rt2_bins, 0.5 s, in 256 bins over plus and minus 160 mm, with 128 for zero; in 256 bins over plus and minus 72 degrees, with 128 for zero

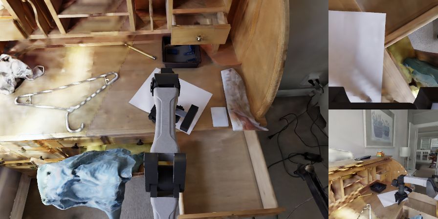R 526 -4 186, -1 -2 -100, -85 52 -1, 37. Camera 156 -11 912, 48 -3 -87, -6 -100 0

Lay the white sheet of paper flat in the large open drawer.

0 123 126 116 128 127 128 123
